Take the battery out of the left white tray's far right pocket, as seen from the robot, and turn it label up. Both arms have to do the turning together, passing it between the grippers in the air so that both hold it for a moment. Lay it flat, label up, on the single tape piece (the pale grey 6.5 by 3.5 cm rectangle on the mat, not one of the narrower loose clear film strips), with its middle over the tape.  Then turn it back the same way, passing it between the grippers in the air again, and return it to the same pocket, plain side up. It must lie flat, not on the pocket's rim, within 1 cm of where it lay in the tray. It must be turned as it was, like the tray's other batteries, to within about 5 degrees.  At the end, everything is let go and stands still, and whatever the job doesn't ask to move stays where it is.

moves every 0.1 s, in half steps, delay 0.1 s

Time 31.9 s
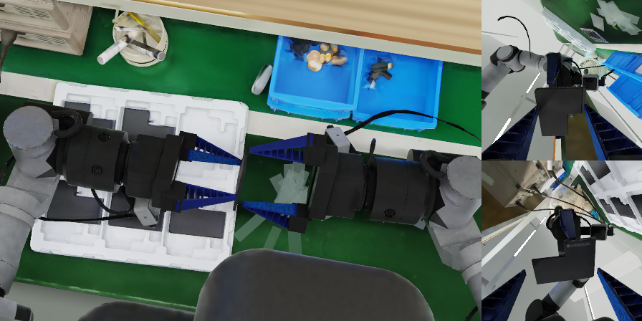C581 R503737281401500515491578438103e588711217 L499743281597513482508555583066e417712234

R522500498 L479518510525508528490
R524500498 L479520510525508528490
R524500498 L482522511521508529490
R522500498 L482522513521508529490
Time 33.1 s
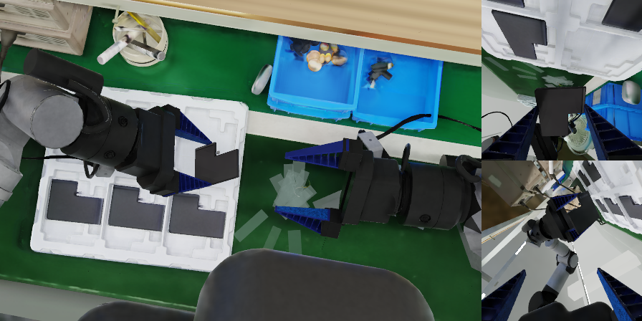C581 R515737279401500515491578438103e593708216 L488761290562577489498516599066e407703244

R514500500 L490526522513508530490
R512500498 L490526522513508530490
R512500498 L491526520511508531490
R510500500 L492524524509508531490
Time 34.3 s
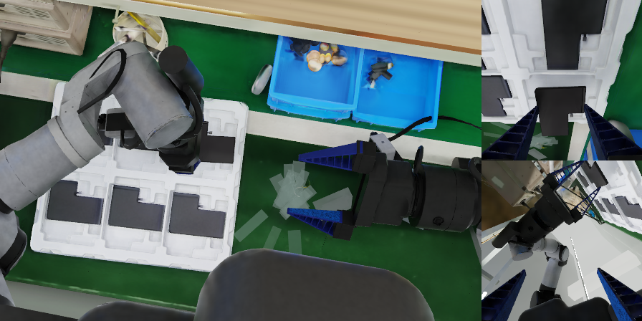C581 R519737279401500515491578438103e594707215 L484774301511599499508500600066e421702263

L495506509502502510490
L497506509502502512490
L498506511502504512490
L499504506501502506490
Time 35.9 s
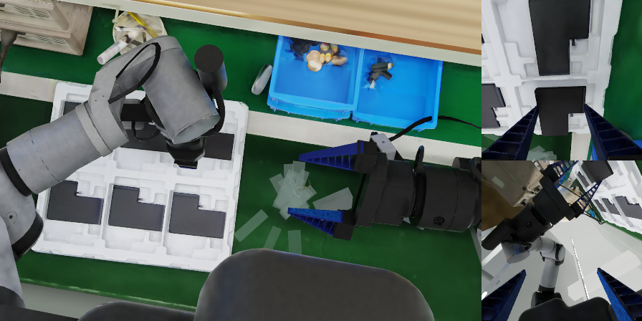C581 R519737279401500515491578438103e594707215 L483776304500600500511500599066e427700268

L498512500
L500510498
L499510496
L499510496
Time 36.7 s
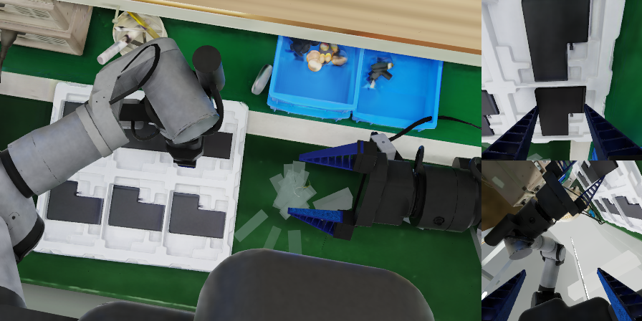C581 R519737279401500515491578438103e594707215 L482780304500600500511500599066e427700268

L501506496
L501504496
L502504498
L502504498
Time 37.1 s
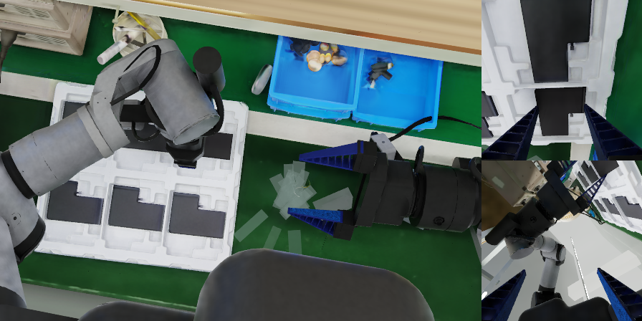C581 R519737279401500515491578438103e594707215 L482781304500600500511500599066e427701268

L502502498
hold
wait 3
L498500498500498500514
L500500498500498500509
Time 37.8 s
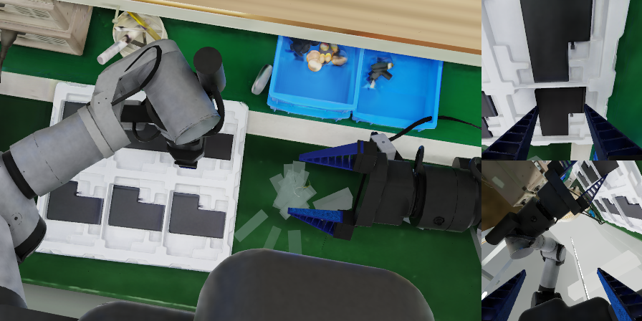C581 R519737279401500515491578438103e594707215 L482781304500600500510500599069e427701268

L500500500500500500505
hold
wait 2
L500494500
L500490500
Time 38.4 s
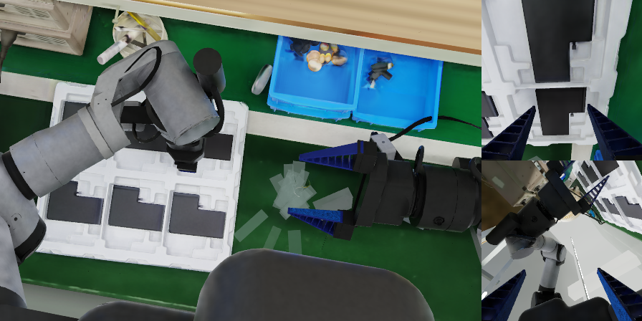C581 R519737279401500515491578438103e594707215 L482781303500600500511500599075e427701267

L500482502
L498478502
L500478500510500498500
L499482494516500497500
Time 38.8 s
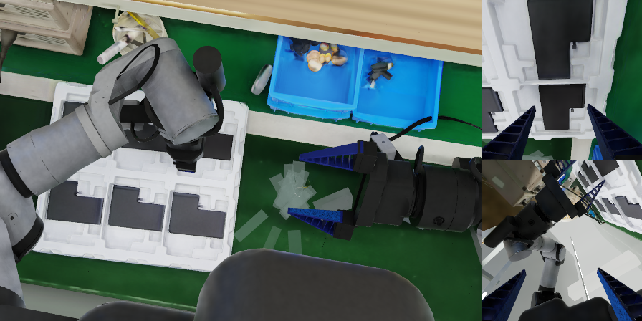C581 R519737279401500515491578438103e594707215 L482777304500600503510497599075e425700267

L499482482520500497500
L498480478522500496500
L501478473519502495500
L500478476517502495500
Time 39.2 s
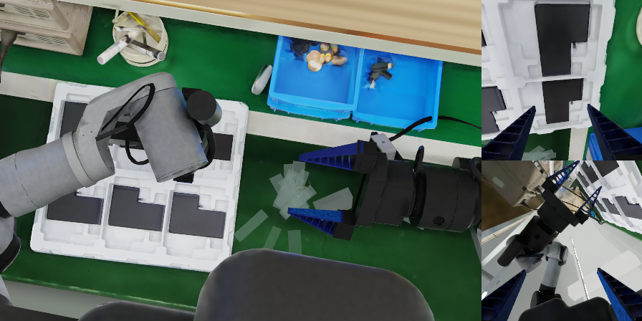C581 R519737279401500515491578438103e594707215 L481773301502598518509482598075e419701262

L501486482512502498500
L502492487506502499500
L499496494
L497500496
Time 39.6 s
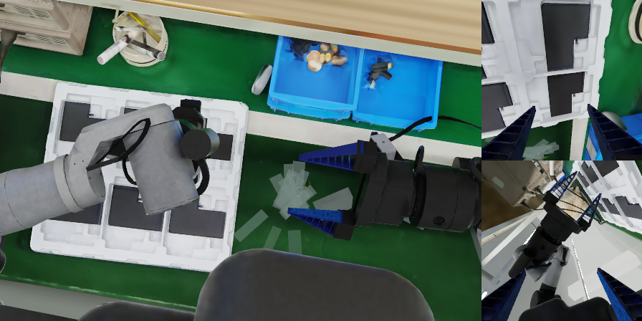C581 R519737279401500515491578438103e594707215 L482770299504597524510476597075e416702259

hold
hold
hold
hold
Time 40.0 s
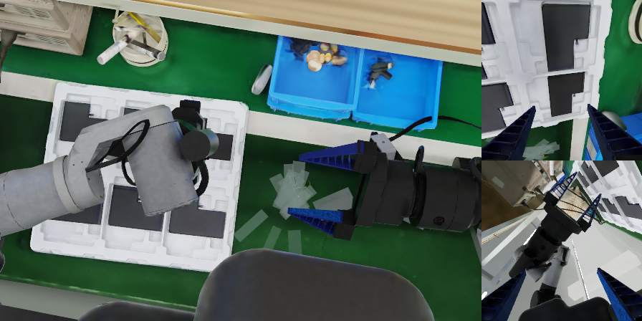C581 R519737279401500515491578438103e594707215 L482770298504597524510476597075e416702259

hold
hold
hold
hold
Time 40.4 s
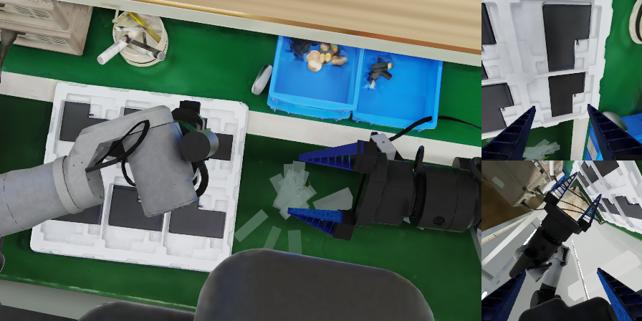C581 R519737279401500515491578438103e594707215 L482770298504597524510476597075e416702259

hold
hold
hold
hold
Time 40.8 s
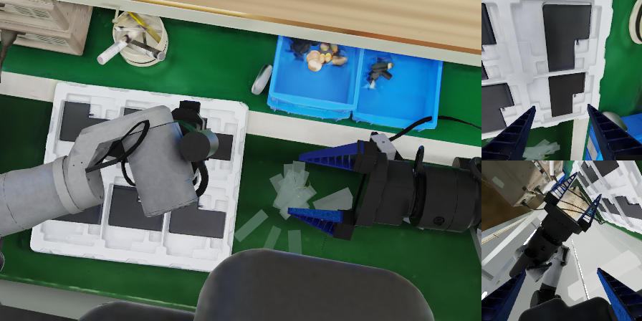C581 R519737279401500515491578438103e594707215 L482770298504597524510476597075e416702259

done
